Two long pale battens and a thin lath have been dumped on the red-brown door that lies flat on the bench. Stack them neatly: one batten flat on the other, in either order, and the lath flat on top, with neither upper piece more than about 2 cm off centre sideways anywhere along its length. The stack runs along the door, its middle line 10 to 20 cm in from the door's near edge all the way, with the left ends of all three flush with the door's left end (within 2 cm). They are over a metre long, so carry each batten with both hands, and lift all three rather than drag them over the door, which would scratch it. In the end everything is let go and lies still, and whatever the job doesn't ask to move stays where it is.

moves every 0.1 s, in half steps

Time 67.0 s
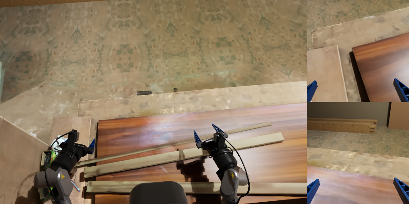C563 R561761349465527590594503535101e565755225 L407764337515559579598501481101e414754230

R510502477493490490484 L521500481494512506484
R519502451485480481484 L543500461489526511484
R532500440484476475491e596460472 L551500453489532515491e442472472
R532502440484476473500e592454476 L549502453487530515500e432464470
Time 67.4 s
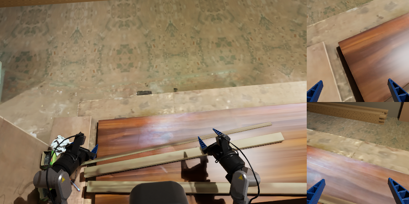C563 R564762340457540581588496548086e577750223 L416764330523565572593506464086e408751227

R532508438482476473500 L547506451485532515500
R530506440482476475500 L549504451487532515500
R532504440482476475500 L549504453487530515500e446462494
R530504440484476473500 L551504453487532515500e438452496
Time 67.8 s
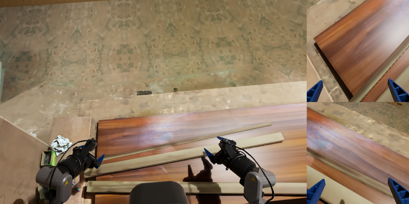C563 R569763328453558567576489564086e591741220 L426765320531575559582510444086e398744226

R530506440484476473500 L549508451487532515500
R530508440482476475500e569424482 L551508451487532515500
R530508440482476475500e569414480 L551506453487532513500e449446521
R532516436482474475500 L549506453487532515500e448440527
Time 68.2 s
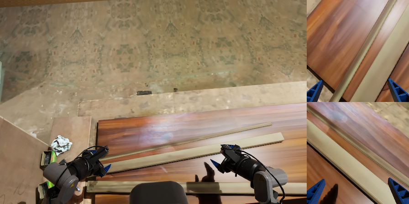C563 R575764316453573550561485578086e603728217 L436766310535583544566511426086e388735229

R530514438482474475500 L549508453487532515500
R532512442482476475500e543422493 L551508455487532515500
R528512442482476475500e543412491 L549510455487532515500e471446552
R530516436482476475500 L547510453489534515500e476444559
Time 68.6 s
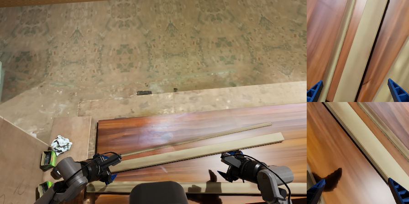C563 R580767304460586532543487589086e610714216 L446768300534590528547509412086e382726239

R528516436482476475500 L549512453489532513500
R528514440482476475500e522430499 L549512455487532513500
R528514442482474475500e522420503 L549512455487532515500e505452584
R528518438480474475500 L547514457489532515500e512450589
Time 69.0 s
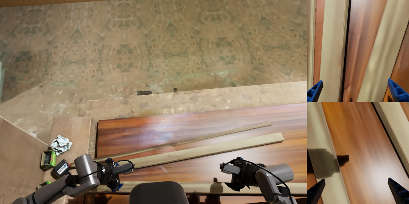C563 R586770291472595515525493597086e614701217 L456771291529595512526504403086e382718253

R517510461489486485500 L528508476493520510500
R514508469491488487500e508452503 L524506477493518508500
R516510465489484485500e509440509 L528508474493520508500e523482552
R517512459487482485500 L532508472493520508500e526478556
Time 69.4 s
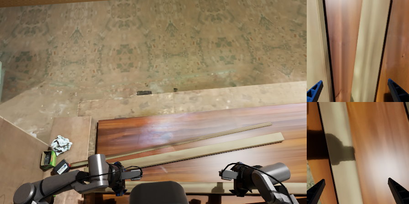C563 R589772284480598505514498599086e616693218 L462773285524597503512500401086e386714264

R510508477493490491500 L517504487496512506500
R507506482494494494500e502462506 L515504487496510504500
R509506481495492492500e503456508 L515506487496510504500e516480531
R510506477493492491500 L517506485496510504500e516470533
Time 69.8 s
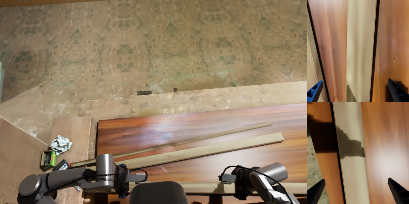C563 R591773280486599500509502600086e616687219 L465774282522598498505497400086e390711270

R507504482494492494500 L509504491498508506500
R505502486496494494500 L509502493498506504500
R505502488498494496500e500472506 L510502493498506502500e511476521
R505502490498496496500e499468510 L509502493498506502500e509466523
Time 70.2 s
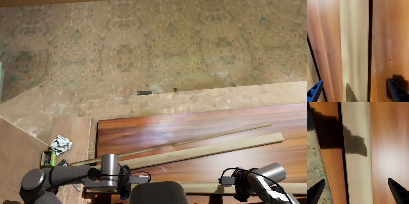C563 R592774278489599497505503600086e616684220 L468775280519598496500496400086e392708274

R507504486494496496500 L504502494500506504500
R505504488496496496500 L506502494498504504500
R502502494 L506502496e507482512
R500500496 Le502480506
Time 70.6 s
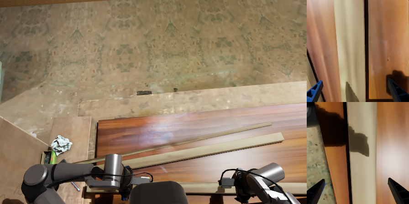C563 R593774277491600495503505600086e616681221 L469775279518598494498494400086e394705277

hold
hold
hold
R494530506 L494528504
R489556511498498500500 L490556507
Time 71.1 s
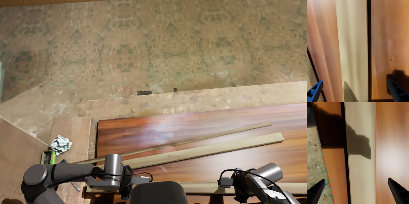C563 R592778277491600495503505600086e616681224 L468779281517598495498495400086e394705277

R491554509 L490556505500498500500
R498544504 L496546500e496496498
R498540502 L500540498e500490504
R498536500 L494536502
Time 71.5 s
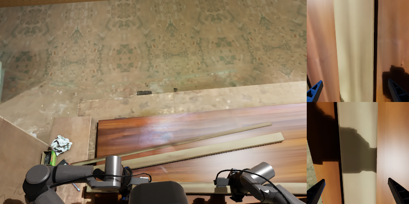C563 R591787278491599494502506600086e617679232 L467788281518598495499495400086e393706276

R500530502 L498528502
R502516502 L502516498
R502514500 L502514498
R502514502 L502516498e502490504
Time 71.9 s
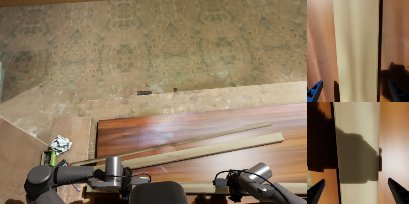C563 R591791278491599494502506600086e617678237 L467792281518598495499495400086e394708276

R502514500 L502516496e502490506
R502512502 L500512500
R502512502 L500510500
R502512502 L502510498
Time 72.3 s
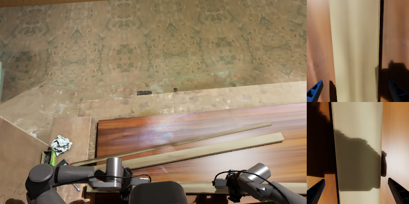C563 R591794278491599494502506600086e617677240 L466794281517598495499495400086e394707276

R502512502 L502512500
R502508502 L502510500
R504504502502498498460 L502504498500500498460
R502500502502498500460 L504502498500502498460
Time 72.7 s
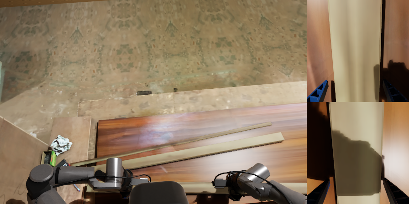C563 R591795278492600495501505600063e617676242 L466795281518598495499495400063e394708276

R498500500500500502460 L502500500500502500460
R500500500500500500460 L502500502500500500460
R500500500500500500460 L502500502502500500460
R500500498500500500460 L502500502502500498460
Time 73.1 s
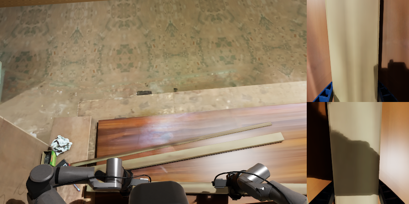C563 R591795278492600495501505600052e617676242 L466796280518598495498495400052e394708276

R500500498498500500460 L502500500500500498460
Le502492504
Le502492506
hold
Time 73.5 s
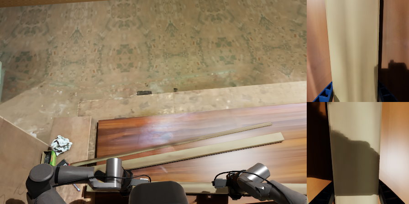C563 R591795278492600495501506600052e617676242 L467796280518598495498495400052e394707277

hold
hold
R500482500 L502482502
R500466500 L502464502
R510462527504496500490 L511460511502496500490
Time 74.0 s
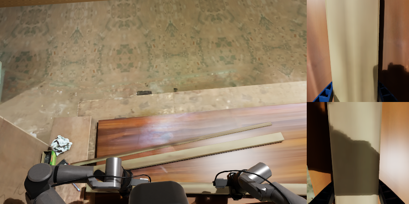C563 R592791278492599493501507600052e617678239 L467792280518598494499494400052e394705277

R523468546504494500490 L523464514502492502490
R530484560502492500490 L533480516502490502490
R530494562502492500490 L535492516502490500490
R527500554502492500490 L531498514502492498490
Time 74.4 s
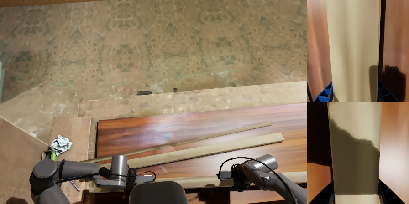C563 R597788288491599493495506600052e616675244 L472789282517598495506494400052e399705281

R516500531 L517498509e517486517
R511508523 L513506509e515486515
R509516521502498500490 L512514507502498500490
R511518521 L514516505
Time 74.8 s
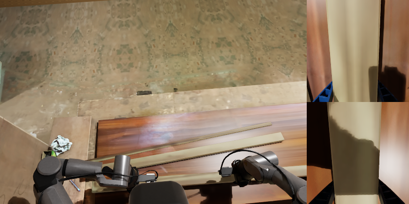C563 R599791293491599494493505600052e614672252 L475791283517598497508495400052e402704283

R509516513500498498490 L512514501
R505508508 L508508501
R504508504 L506508498
R502510504 L504510500
